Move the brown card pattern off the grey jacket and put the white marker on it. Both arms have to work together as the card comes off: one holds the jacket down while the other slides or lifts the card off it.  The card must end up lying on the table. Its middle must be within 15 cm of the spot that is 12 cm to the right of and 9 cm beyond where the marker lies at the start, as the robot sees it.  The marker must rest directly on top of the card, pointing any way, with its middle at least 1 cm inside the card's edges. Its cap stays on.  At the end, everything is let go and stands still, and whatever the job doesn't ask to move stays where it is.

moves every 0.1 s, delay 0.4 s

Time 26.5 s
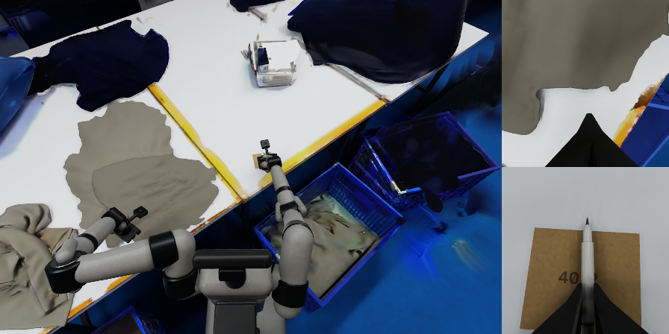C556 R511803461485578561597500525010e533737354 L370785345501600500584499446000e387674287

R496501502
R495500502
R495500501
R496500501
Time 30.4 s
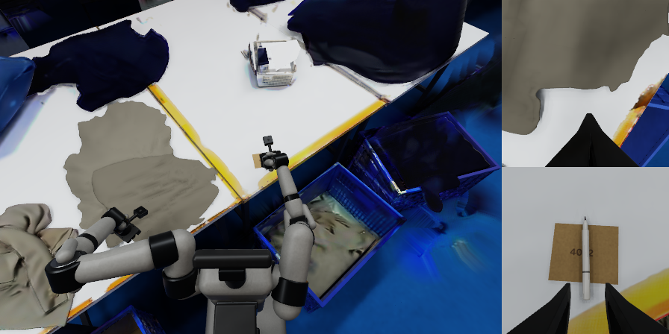C556 R513783451484577562597500525029e542749345 L370785345501600500584499446000e387674287

hold
hold
hold
hold
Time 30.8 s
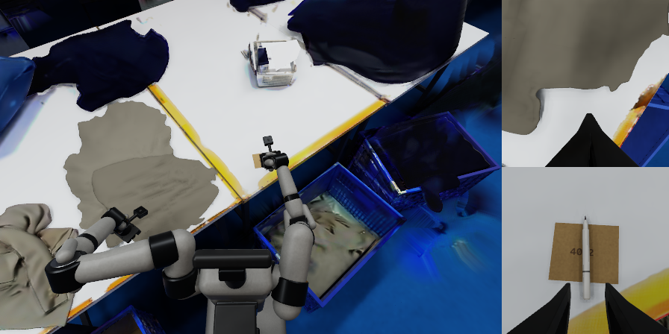C556 R513783451484577562597500525029e542749345 L370785345501600500584499446000e387674287

hold
hold
hold
hold
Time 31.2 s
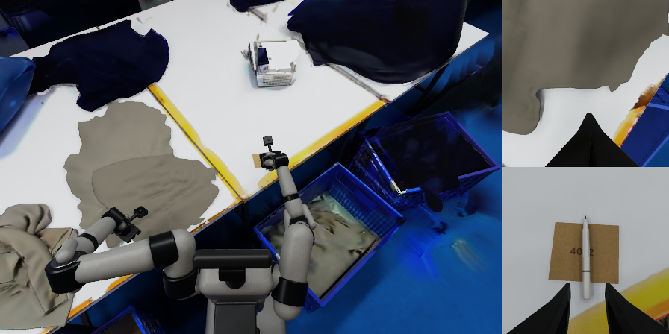C556 R513783451484577562597500525029e542749345 L370785345501600500584499446000e387674287

done
